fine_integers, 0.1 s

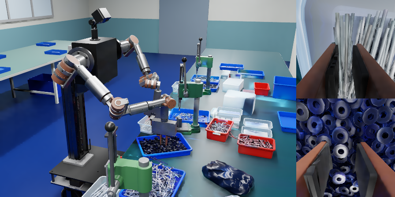R 512 -214 47, 0 1 -100, 100 1 0, 23. L 375 -16 59, -13 1 -99, -99 6 13, 12. Camera 941 -1677 885, -32 88 -34, 94 34 0
51224,-21392,4684,-21971,-22283,-101,2256,37542,-1552,5882,20891,-22223,-1387,1197

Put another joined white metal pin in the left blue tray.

51222,-21392,4685,-21964,-22280,-74,1746,37542,-1552,5882,20891,-22223,-1387,763
